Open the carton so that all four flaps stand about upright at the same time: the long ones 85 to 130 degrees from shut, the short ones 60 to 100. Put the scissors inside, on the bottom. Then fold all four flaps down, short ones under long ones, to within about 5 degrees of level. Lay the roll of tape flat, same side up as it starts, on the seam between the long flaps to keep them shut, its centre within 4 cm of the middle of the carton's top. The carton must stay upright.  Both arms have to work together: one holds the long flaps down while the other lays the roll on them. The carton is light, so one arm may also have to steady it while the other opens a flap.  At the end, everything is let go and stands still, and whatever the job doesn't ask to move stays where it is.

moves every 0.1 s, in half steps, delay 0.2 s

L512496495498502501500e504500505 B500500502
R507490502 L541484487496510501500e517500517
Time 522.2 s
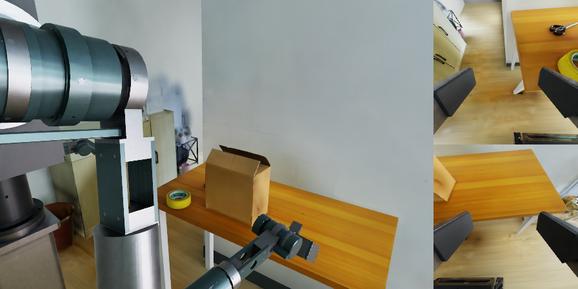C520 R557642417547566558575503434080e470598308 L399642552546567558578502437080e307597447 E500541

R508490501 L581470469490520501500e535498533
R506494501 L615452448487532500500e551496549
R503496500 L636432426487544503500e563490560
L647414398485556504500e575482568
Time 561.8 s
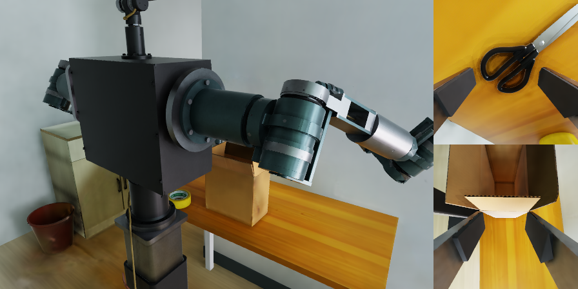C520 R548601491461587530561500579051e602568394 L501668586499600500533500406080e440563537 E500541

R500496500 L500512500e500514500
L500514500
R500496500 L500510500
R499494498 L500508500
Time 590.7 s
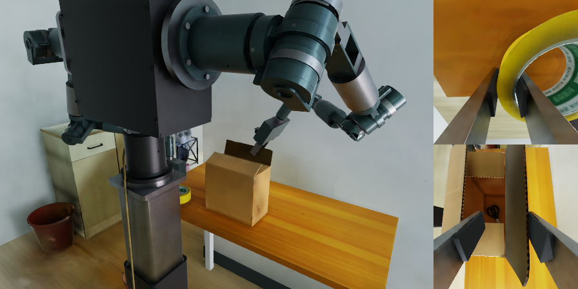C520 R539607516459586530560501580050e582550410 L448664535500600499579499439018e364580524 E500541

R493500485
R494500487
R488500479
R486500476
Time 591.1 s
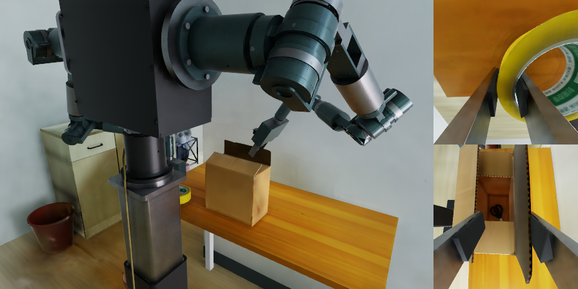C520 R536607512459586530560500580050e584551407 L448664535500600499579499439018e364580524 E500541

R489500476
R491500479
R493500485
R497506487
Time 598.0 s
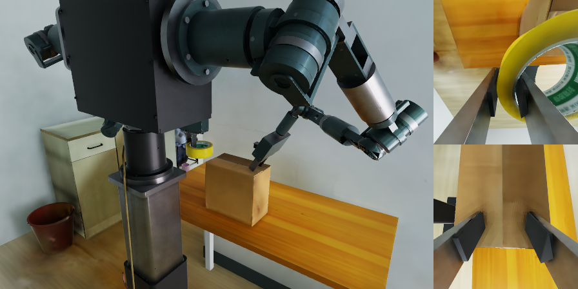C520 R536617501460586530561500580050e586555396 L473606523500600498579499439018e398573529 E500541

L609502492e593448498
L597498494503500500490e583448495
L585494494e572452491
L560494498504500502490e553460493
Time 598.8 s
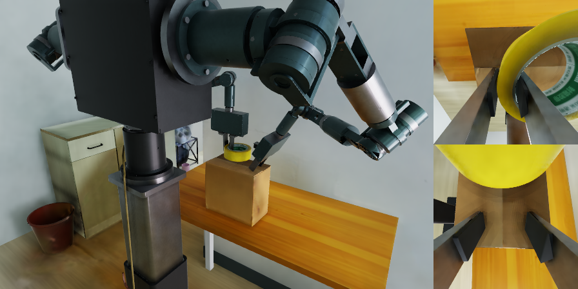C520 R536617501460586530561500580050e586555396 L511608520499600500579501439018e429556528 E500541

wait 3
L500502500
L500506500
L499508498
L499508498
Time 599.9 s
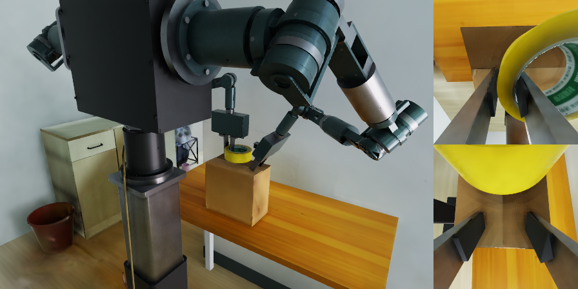C520 R536617501460586530561500580050e586555396 L511610520499600500579501439018e430557527 E500541

L500510500
L500510500
L500508500
L500508500
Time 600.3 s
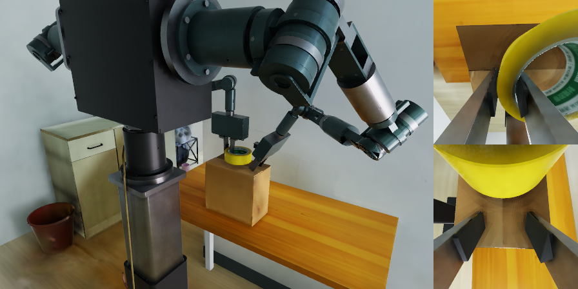C520 R536617501460586530561500580050e586555396 L512611519499600500579500439018e429558525 E500541

L500508500
L500508500
L500510500
L499508498
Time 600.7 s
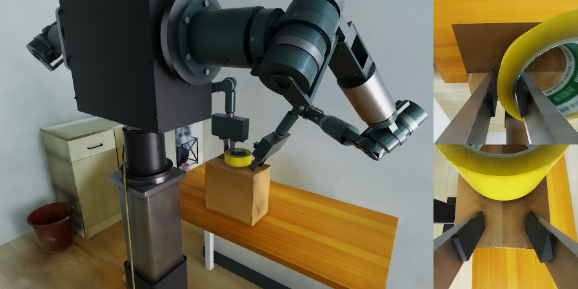C520 R536617501460586530561500580050e586555396 L512613519499600500580500439018e429559525 E500541

Le498508491
Le498506491
hold
hold
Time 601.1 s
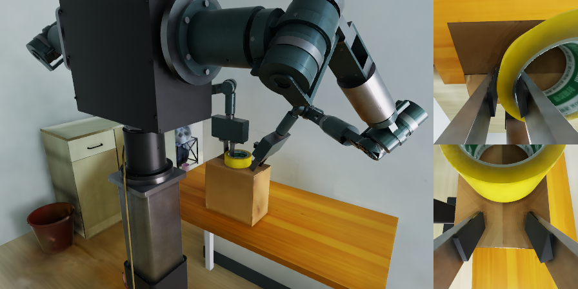C520 R536617501460586530561500580050e586555396 L512615519499600500579501439018e429560524 E500541

hold
L500500500500500500529
L500500500500500500529
L500498500500500500516
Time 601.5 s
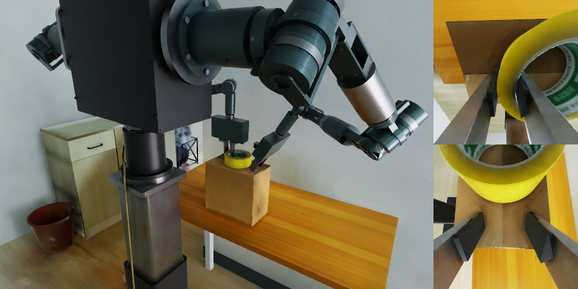C520 R536617501460586530561500580050e586555396 L512615519499600500579501439024e429560524 E500541

hold
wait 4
R512470490 L500460500
R525440480 L500420500
R543426471 L479412519
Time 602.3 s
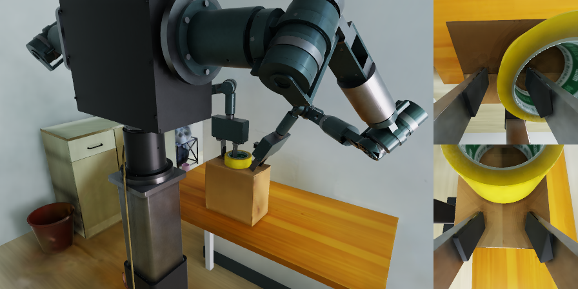C520 R536617500460586530560501580050e587555395 L511613519499600500579501439046e429560524 E500541

R555418464 L456414538
R560418460 L447418545
R558418461 L448420544
R538454477 L471454528e484484531
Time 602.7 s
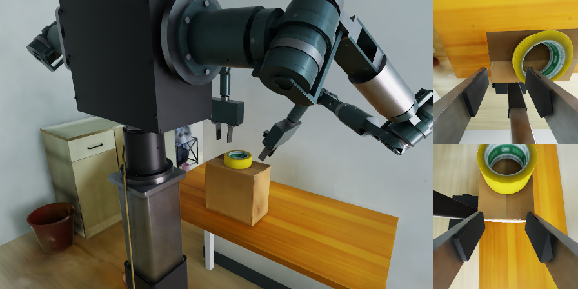C520 R545602493459587529560501580050e595549390 L505595524499600500579501438046e428556529 E500541

R512488496 L496486508e492488516
hold
hold
hold
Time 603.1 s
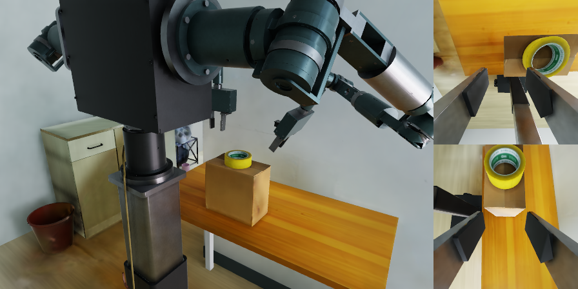C520 R552593489460586530561501580050e600545385 L500587528500600500579500439046e425554534 E500541

hold
hold
hold
hold
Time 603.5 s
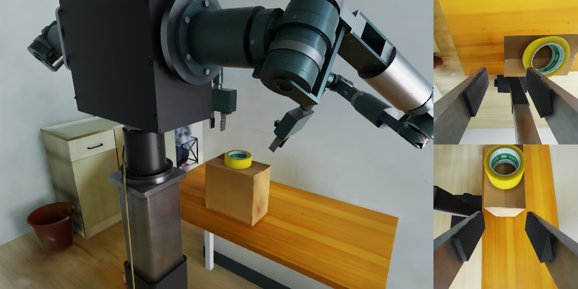C520 R552593489460586530561501580050e600545386 L500587528500600500579500439046e425554534 E500541

hold
hold
hold
hold
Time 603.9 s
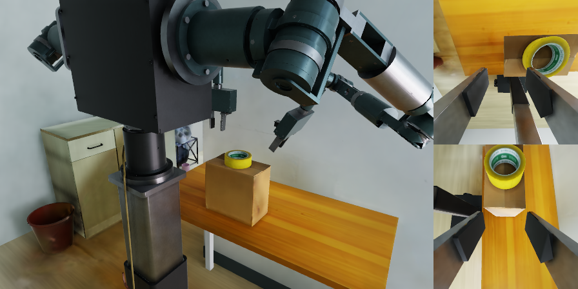C520 R552593489460586530561501580050e600545386 L500587528500600500579500439046e425554534 E500541

hold
hold
hold
hold
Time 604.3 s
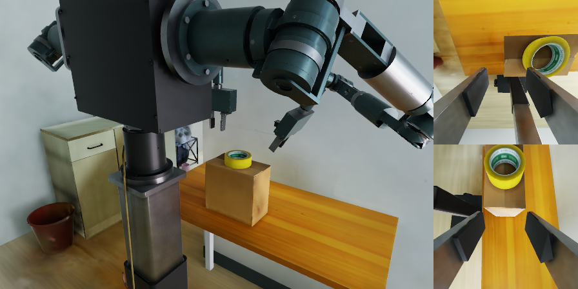C520 R552593489460586530561501580050e600545386 L500587528500600500579500439046e425554534 E500541

done
